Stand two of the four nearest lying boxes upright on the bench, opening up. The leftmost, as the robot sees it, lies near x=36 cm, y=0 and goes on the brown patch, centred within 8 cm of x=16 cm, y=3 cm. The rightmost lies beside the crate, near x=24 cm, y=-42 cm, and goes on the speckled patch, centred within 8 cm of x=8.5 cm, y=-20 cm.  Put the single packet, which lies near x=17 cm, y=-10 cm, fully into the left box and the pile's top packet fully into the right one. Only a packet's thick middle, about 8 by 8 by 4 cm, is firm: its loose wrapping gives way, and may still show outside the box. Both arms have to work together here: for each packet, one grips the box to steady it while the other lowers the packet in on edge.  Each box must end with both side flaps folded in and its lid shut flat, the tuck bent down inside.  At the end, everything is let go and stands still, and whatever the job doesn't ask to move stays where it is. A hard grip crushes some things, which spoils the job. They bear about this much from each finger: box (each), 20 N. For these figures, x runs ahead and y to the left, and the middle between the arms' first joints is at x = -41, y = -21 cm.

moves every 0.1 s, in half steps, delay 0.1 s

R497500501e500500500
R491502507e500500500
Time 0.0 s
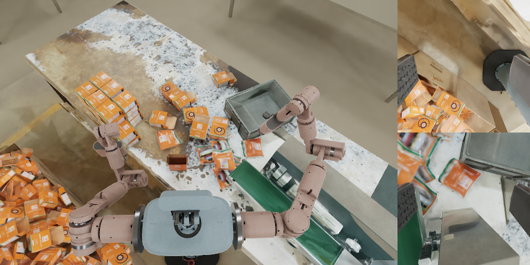C561 R587748400498595530578483561082e628724361 L384819383500600501600500502082e410785341

R481504514504496502500e497500501
R472506521506494502500e497500501
R462508527507494503500e495498502
R454510532508494501500e492496503
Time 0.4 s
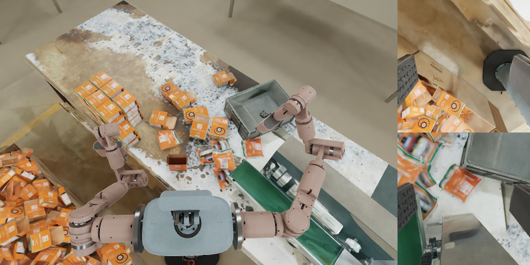C561 R582749403496594533576482562082e627724361 L384819383500600501600500502082e410785341

R446512536510492502500e489494504
R438514539511490505500e489494504
R431518540511490505500e489494504
R425518542511490505500e487492505
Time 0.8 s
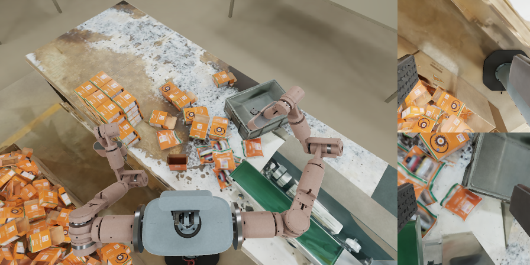C561 R569752413491591540573479565082e625723362 L384819383500600501600500502082e410785341

R418522543513488506500e485490504
R417524543513486506500e485492504
R415526540513486506500e485490504
R411528540515486506500e485488504
